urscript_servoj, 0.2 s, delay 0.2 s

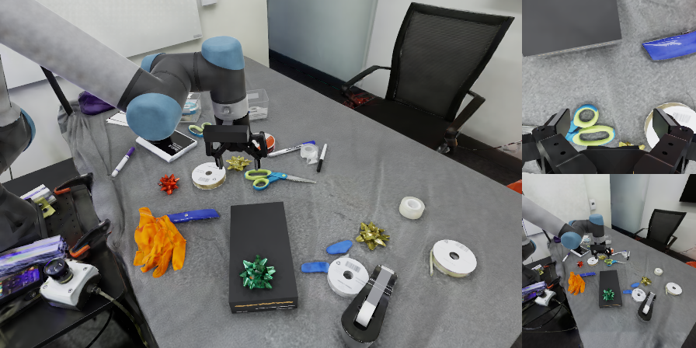R joints -215 -67 109 -132 -90 96, 535 -212 116, 1 0 -100, -75 66 0, 85. Camera 271 -725 601, 40 63 -67, 82 -58 -5
servoj([-3.7547, -1.1713, 1.8964, -2.2989, -1.5694, 1.6833])
rq_move(1)

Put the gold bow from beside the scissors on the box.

servoj([-3.5223, -1.0460, 1.8463, -2.3654, -1.5706, 2.0063])
